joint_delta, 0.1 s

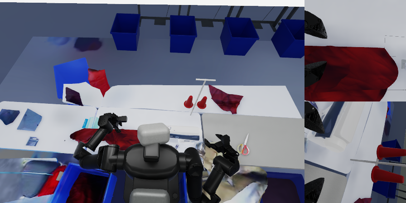R joints 32 -7 -60 -140 -1 42 77, 270 -451 236, 76 28 -58, 37 -93 3, 92. L joints -8 51 -20 -110 -29 29 -85, 381 301 69, 0 -22 -98, -100 0 -1, 51. Camera -192 -12 1464, 53 2 -85, 3 -100 0

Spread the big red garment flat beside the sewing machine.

L498498497504500498500499
